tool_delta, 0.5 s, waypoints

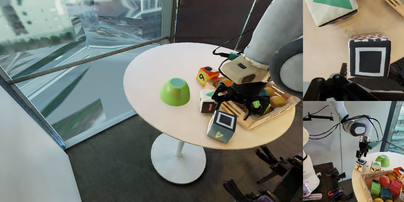R 275 391 325, 0 100 1, 88 0 -48, 88. Camera 509, 0 71 70, 100 -1 0

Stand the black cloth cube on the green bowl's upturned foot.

R498498566500501500499
